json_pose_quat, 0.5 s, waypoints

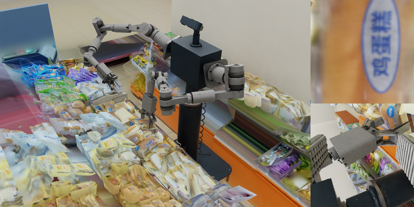R 374 -189 254, -21 90 -39, -4 -40 -91, 62. L 305 -3 65, 20 7 -98, -4 100 6, 78. Camera 1116 1302 1274, -46 -68 -56, -83 56 0
{"right": {"position": [0.374, -0.189, 0.254], "rotation": [0.544, -0.832, -0.042, 0.101], "gripper": 0.062}, "left": {"position": [0.305, -0.003, 0.065], "rotation": [0.101, -0.014, 0.994, 0.034], "gripper": 0.078}}

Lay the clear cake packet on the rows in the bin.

{"right": {"rotation": [0.544, -0.832, -0.041, 0.102], "gripper": 0.063}, "left": {"position": [0.301, -0.004, 0.090], "rotation": [0.101, -0.016, 0.994, 0.034], "gripper": 0.075}}
